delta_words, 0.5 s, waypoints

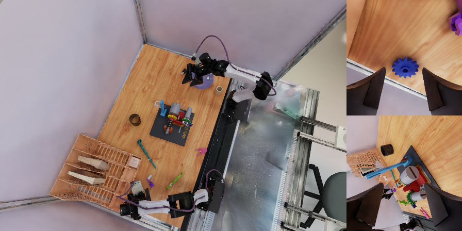R 89 1153 577, -80 60 -4, 58 79 19, 83. L -184 1323 -124, -7 97 24, 96 0 28, 68. Camera 1349, 0 95 30, 100 0 0

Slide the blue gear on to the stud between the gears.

R right 0 tipaway 0 open 1 L right 6 down 10 near 1 tipaway 0 close 1
